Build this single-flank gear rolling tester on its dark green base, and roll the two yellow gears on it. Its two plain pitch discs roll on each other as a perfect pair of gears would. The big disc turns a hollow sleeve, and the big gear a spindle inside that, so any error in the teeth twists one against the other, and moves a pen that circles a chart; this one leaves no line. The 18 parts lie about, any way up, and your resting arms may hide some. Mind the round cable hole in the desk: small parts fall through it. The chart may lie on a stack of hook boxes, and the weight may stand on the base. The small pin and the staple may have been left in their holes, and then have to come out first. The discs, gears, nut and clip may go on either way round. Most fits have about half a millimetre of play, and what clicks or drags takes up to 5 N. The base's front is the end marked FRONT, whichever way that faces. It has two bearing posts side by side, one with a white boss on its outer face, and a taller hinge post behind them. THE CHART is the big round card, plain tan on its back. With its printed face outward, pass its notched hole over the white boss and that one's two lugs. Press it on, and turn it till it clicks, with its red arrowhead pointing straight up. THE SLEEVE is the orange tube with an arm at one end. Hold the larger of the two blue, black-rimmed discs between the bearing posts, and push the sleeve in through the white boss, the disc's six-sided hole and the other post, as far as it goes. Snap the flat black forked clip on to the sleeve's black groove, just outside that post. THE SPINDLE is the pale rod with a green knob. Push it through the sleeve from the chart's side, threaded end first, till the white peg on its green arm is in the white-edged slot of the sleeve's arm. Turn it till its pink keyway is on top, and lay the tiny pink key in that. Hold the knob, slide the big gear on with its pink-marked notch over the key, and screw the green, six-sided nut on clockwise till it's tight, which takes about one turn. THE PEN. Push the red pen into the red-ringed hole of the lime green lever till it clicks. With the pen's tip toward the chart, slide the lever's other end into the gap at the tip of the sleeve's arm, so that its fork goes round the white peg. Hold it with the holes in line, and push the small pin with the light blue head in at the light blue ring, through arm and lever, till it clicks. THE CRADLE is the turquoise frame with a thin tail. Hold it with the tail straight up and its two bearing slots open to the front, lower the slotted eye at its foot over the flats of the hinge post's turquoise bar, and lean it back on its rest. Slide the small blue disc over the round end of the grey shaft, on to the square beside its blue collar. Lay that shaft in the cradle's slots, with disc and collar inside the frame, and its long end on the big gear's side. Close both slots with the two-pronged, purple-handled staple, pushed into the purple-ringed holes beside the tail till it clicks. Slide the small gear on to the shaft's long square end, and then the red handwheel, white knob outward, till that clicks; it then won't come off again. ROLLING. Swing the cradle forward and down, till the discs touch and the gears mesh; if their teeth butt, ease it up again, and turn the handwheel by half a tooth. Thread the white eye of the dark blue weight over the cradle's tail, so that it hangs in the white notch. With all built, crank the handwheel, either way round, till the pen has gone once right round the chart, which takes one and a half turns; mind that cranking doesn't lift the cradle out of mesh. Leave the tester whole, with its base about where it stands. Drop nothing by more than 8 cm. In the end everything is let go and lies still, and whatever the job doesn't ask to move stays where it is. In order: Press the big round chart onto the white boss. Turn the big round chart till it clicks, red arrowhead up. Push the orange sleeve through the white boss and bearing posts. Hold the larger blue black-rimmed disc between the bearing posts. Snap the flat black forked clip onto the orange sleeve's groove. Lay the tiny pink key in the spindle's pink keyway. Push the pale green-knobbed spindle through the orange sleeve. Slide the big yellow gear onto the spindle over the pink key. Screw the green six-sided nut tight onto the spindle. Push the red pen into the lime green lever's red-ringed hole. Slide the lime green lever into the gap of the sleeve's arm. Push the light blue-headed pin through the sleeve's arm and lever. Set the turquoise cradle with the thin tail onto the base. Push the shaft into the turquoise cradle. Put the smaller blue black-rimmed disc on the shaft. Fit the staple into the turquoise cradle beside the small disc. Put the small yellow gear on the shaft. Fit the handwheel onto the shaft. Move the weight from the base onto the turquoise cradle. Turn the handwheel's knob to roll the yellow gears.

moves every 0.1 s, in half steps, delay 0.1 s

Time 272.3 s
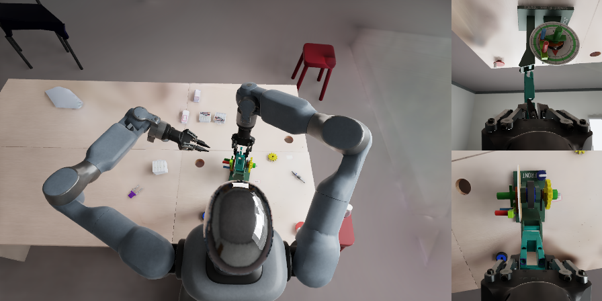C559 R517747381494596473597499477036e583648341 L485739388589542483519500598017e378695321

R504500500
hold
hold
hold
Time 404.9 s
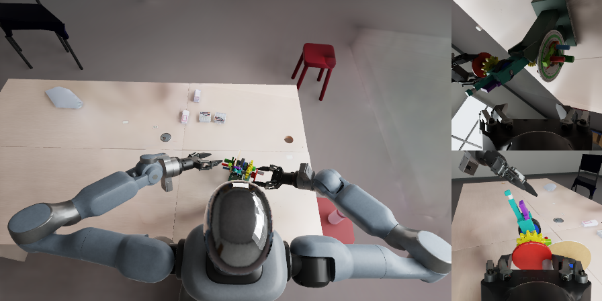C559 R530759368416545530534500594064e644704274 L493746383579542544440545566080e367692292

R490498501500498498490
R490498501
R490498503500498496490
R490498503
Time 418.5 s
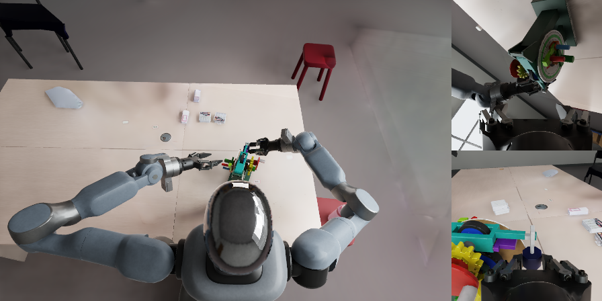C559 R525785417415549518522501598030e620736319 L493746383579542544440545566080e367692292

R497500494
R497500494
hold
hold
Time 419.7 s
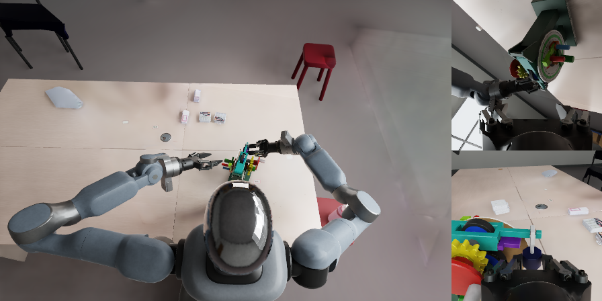C559 R525786416415548520523501597030e621736318 L493746383579542544440545566080e367692292

R500504500
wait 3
R500504500
R500506500
R500504500498498500514
R500502500500498500510
R500500500500500500507
hold
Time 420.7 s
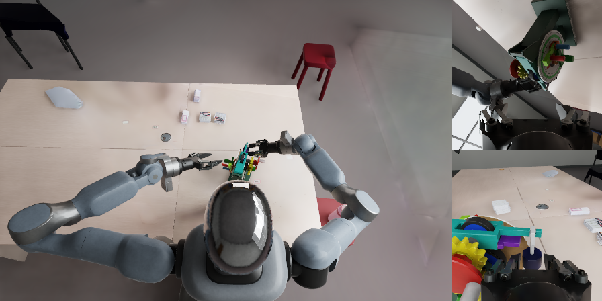C559 R524786416414548519522501598038e621737318 L493746383579542544440545566080e367692292

hold
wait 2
R522488496
R545476490
R556460497
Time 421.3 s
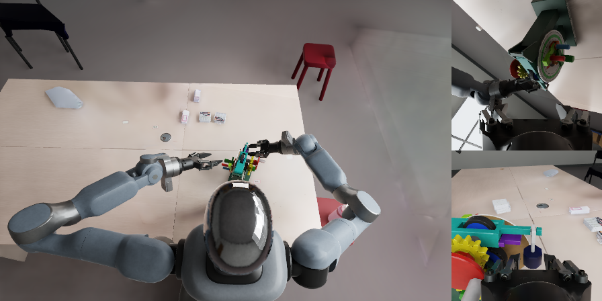C559 R527786415415549519522501598038e622735317 L493746383579542544440545566080e367692292

R556446507502502500500
R552428521504506500492
R552420527502508502492
R545438496502508502494
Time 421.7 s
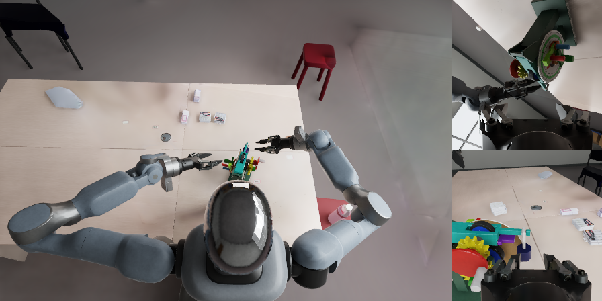C559 R539775417415549521525501597034e627730313 L493746383579542544440545566080e367692292

R546466462502508500500
R532490455e537470449
R517502449e531472453
R513508443502500500500
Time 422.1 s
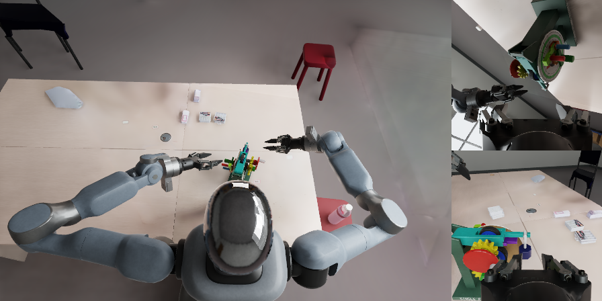C559 R547768411416548526529500596031e634724305 L493746383579542544440545566080e367692292

R516514441
R504510460
R503506470
R505506470502502502500
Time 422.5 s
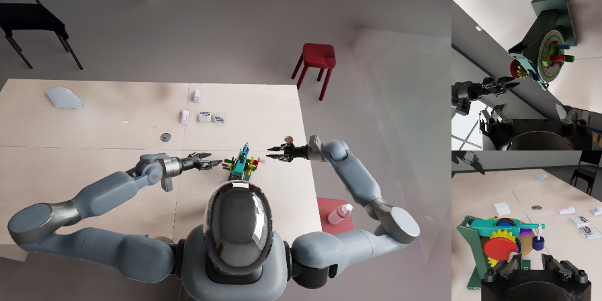C559 R550770402416548526530500596031e638720296 L493746383579542544440545566080e367692292

R509508473
R502506474
R502502482
R501502484
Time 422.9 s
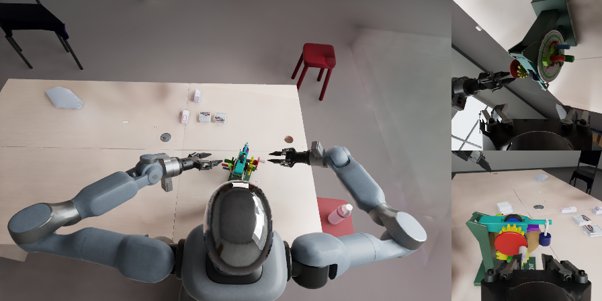C559 R551772397416547527531499595031e640718292 L493746383579542544440545566080e367692292

R501502486
R503502486
R503502486
R503502488
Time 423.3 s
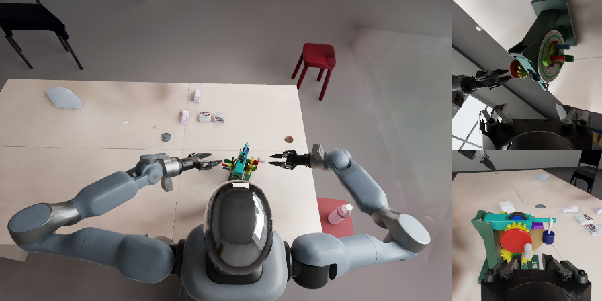C559 R552772395416547527531499595031e641717290 L493746383579542544440545566080e367692292

R499502494
R498500498
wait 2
R484508503
R473516506
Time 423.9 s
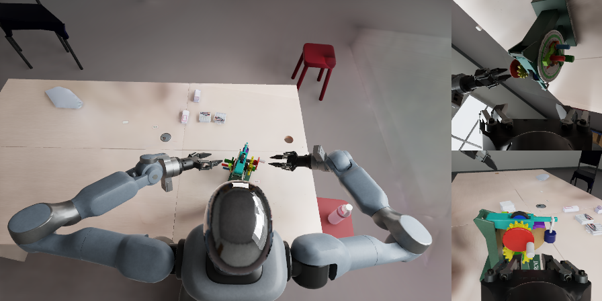C559 R552772393416547527531499595031e641716289 L493746383579542544440545566080e367692292

R472516503
R480512504
R482510504498502500500
R484510504
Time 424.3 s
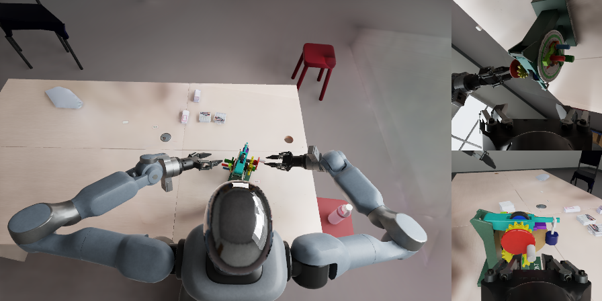C559 R547775395416547528531499595031e640719291 L493746383579542544440545566080e367692292

R488506501
R490506503
R488508503
R486508503
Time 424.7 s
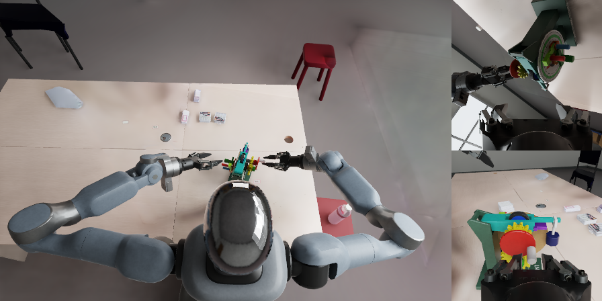C559 R545776395416547528532500595031e639720292 L493746383579542544440545566080e367692292

R488508503
R492506503500498500470
R498502502500498500470
R502502502500500500481
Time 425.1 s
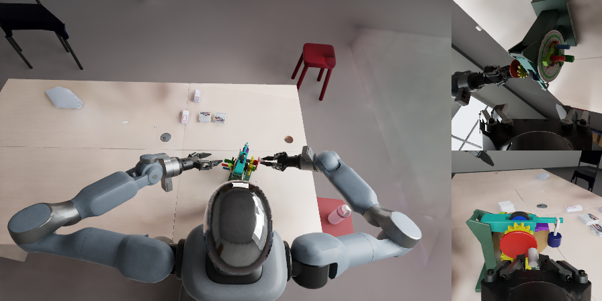C559 R543778396416547527531500595018e639722293 L493746383579542544440545566080e367692292

R502500502500500498486
R502500500500500498486
R500500500500500500486
hold
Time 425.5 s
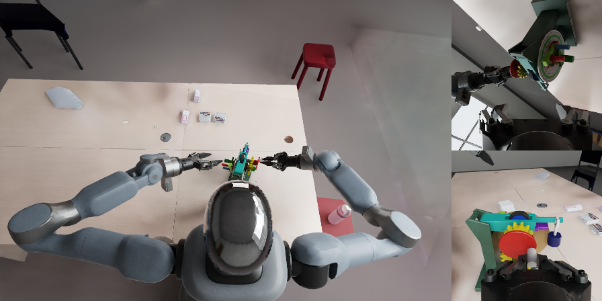C559 R543778396416547527531500595015e638722293 L493746383579542544440545566080e367692292

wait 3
R502494498497500490490
R503488494494500481490
R500482498499500488490
R500486500
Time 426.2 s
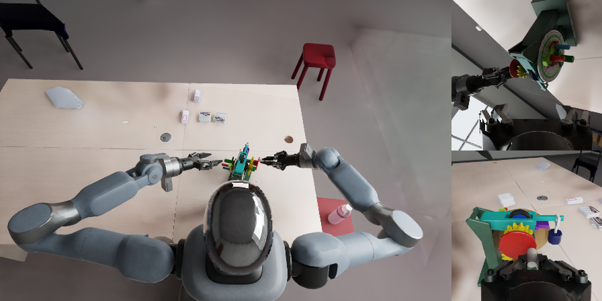C559 R543777395420554526531500595015e639720294 L493746383579542544440545566080e367692292

R500492500
R500490500
R500488502
R500486502
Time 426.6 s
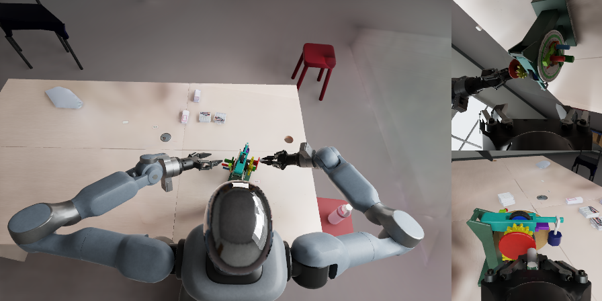C559 R543776395421555526531500595015e639719294 L493746383579542544440545566080e367692292

R500486500
R500484500
R498484500
R498484500
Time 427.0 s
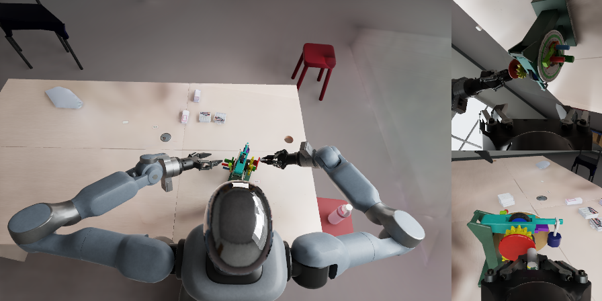C559 R543774395421555526532500595015e639719294 L493746383579542544440545566080e367692292

R498484498
R496486498
R496486496
R496486496
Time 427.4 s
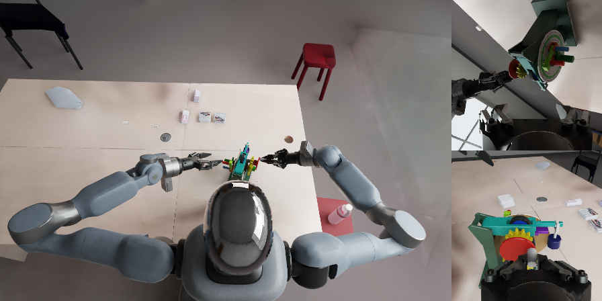C559 R543773395421555527532500595015e639718293 L493746383579542544440545566080e367692292

R496488496
R497488494
R497488494
R495488493
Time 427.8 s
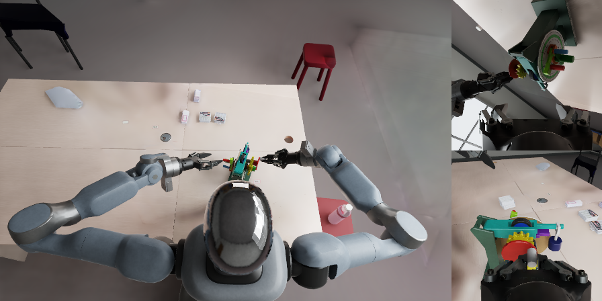C559 R543771394421555527532500595015e640717293 L493746383579542544440545566080e367692292

R495490493
R495490491
R495492491
R495492491
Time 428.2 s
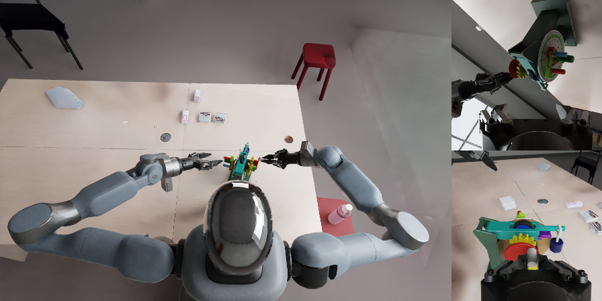C559 R542770393421555527532499595015e640717292 L493746383579542544440545566080e367692292

R495492491
R495492489
R495494489
R495494489
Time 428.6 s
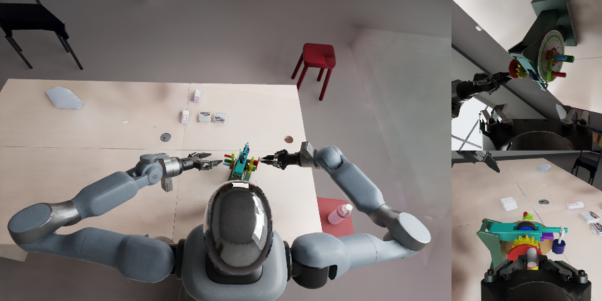C559 R542769392421555527532499595015e641716291 L493746383579542544440545566080e367692292

R495496491
R495496491
R495496489
R493498487
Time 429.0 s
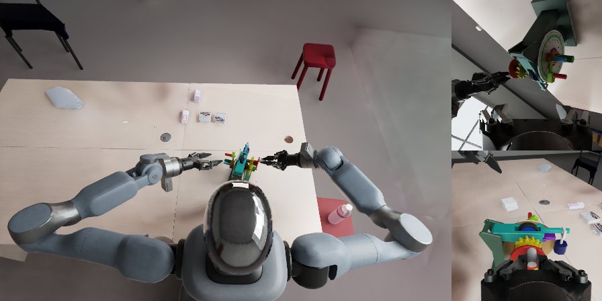C559 R541768390421555527532499595015e641715290 L493746383579542544440545566080e367692292

R495498489
R493500487
R493500487
R495500487
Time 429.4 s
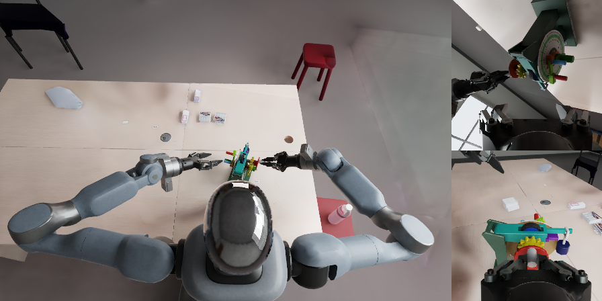C559 R541768389421555527532499595015e641714289 L493746383579542544440545566080e367692292

R495502487
R495502489
R495504489
R495504487
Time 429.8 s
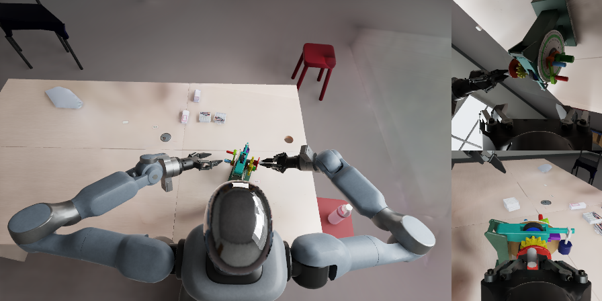C559 R541769388421555527532499595015e642714288 L493746383579542544440545566080e367692292

R493506485
R493508485
R495506489
R497504494
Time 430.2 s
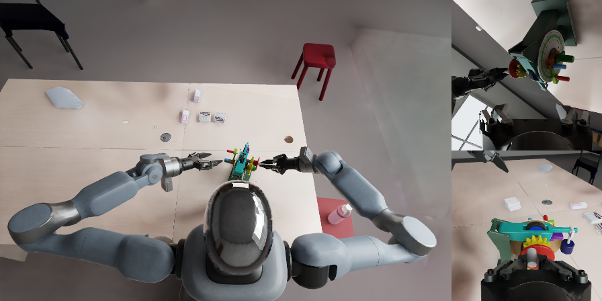C559 R540769386421555527532499595015e642714287 L493746383579542544440545566080e367692292

R498502496
R498502496
R498502496
R498500496
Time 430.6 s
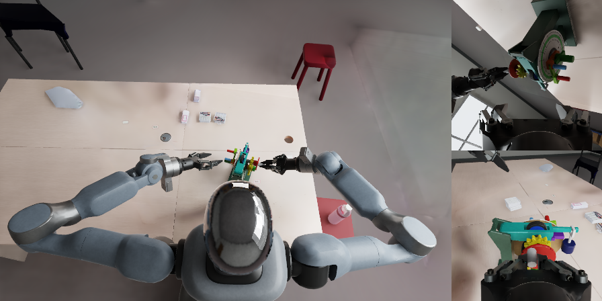C559 R540770386421555527532499595015e642714287 L493746383579542544440545566080e367692292

hold
hold
hold
hold
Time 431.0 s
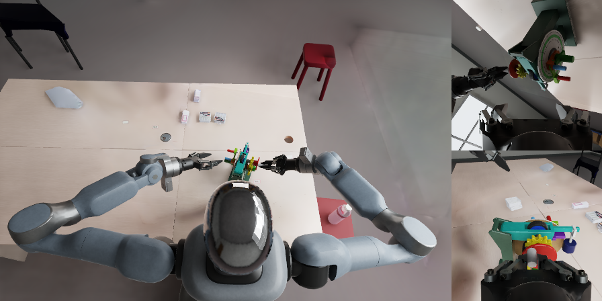C559 R540770386421555527532499595015e642714287 L493746383579542544440545566080e367692292

R498502498
R498504496
R499506494
R499508494
R498508496
R498510496
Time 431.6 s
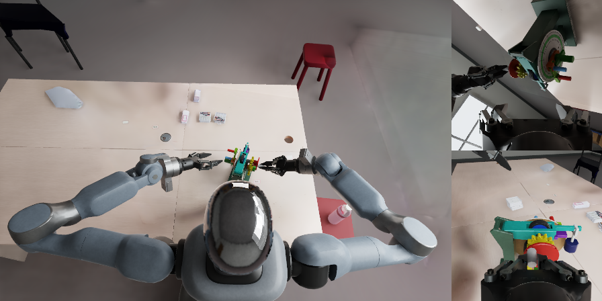C559 R540771385421554527531499595015e642713286 L493746383579542544440545566080e367692292

R498510496
R500510496
R500510496
R500512496
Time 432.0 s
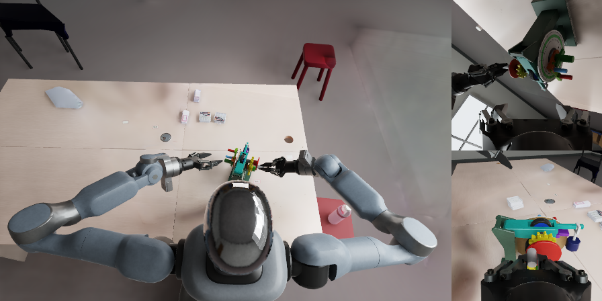C559 R539772384420554527531500595015e642713286 L493746383579542544440545566080e367692292

R500510498
R500512500
R502512500
R502514500
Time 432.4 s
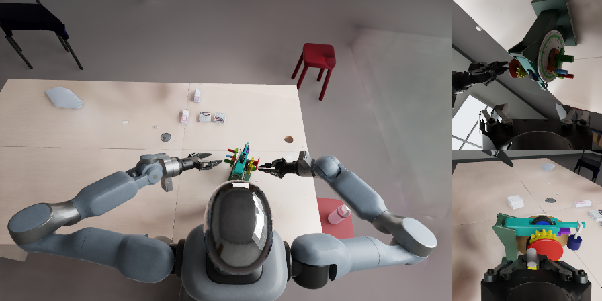C559 R539773384420554527531499595015e642714286 L493746383579542544440545566080e367692292

R502514502
R502514502
R504514502
R504514504
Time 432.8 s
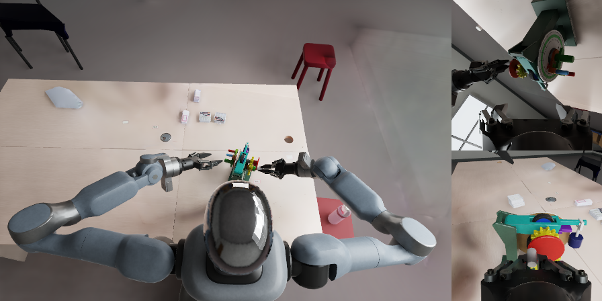C559 R539775383420554526531500595015e642714286 L493746383579542544440545566080e367692292

R504514504
R503514506
R505512507
R505512507
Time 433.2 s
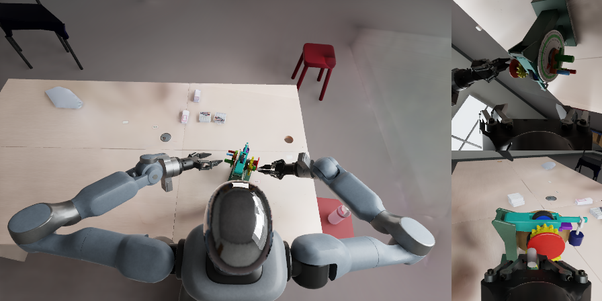C559 R539776384420554526531500595015e642715287 L493746383579542544440545566080e367692292

R505510509
R507512511
R507510511
R507510511
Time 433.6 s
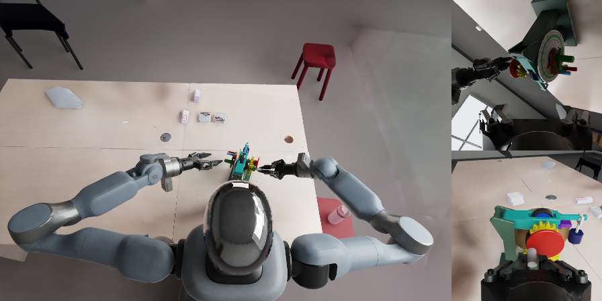C559 R539778384420554526531500595015e641716287 L493746383579542544440545566080e367692292

R507510511
R507508513
R507508513
R507508513
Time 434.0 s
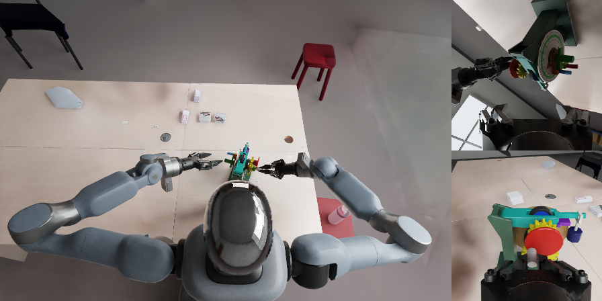C559 R540779385420554526531500595015e641716288 L493746383579542544440545566080e367692292

R507506513
R509506515
R509506515
R508504517
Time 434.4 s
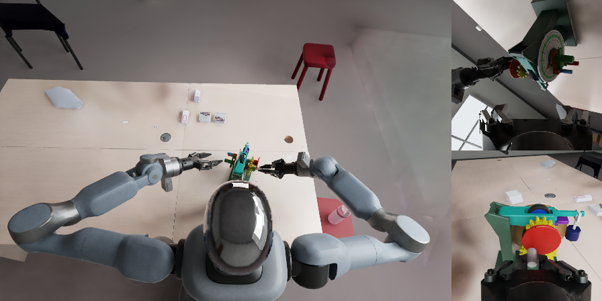C559 R540780386420554526531500595015e641717289 L493746383579542544440545566080e367692292

R508502517
R508502517
R508500517
R510500519
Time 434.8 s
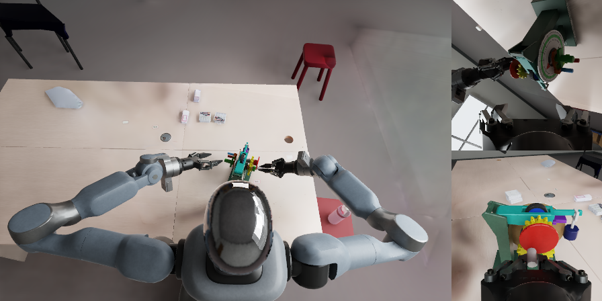C559 R540781387420554525530501595015e640718290 L493746383579542544440545566080e367692292

R508500519
R508498519
R508496517
R508496519
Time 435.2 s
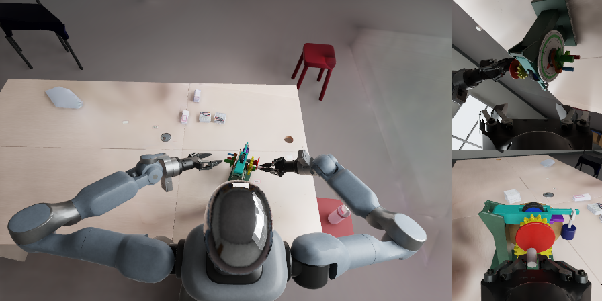C559 R541781389420554525530501595015e640719291 L493746383579542544440545566080e367692292

R510496519
R508494519
R508492519
R508492519
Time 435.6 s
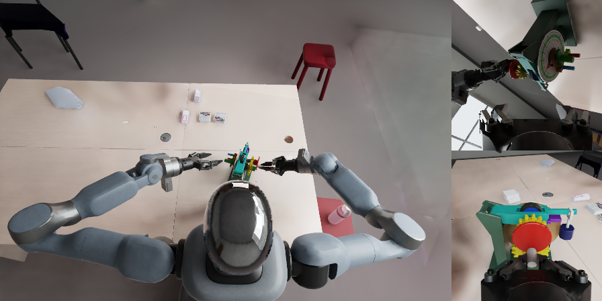C559 R541781390420555525530501595015e640719292 L493746383579542544440545566080e367692292

R508490521
R508490519
R508488519
R508486519
